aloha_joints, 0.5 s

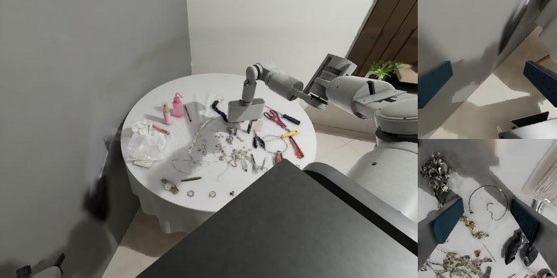R joints -36 46 47 -42 59 85 17, 492 -608 12, 0 0 -100, -47 -88 0, 62. L joints -80 -92 115 -98 19 45 -18, 502 304 -61, 70 -15 -69, -20 -98 1, 94. Torso joints 238. Base. Head -38 47. Camera 47 -38 719, 53 -43 -73, -63 -78 0
[-1.397, -1.614, 2.006, -1.708, 0.328, 0.786, -0.316, 1.00, -0.625, 0.798, 0.821, -0.737, 1.031, 1.478, 0.298, 0.66, 0.238, 0.000, 0.000, 0.000, -0.671, 0.820]

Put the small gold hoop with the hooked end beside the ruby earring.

[-1.397, -1.614, 2.006, -1.708, 0.328, 0.786, -0.316, 1.00, -0.625, 0.797, 0.821, -0.738, 1.031, 1.478, 0.298, 0.47, 0.238, 0.000, 0.000, 0.000, -0.670, 0.819]
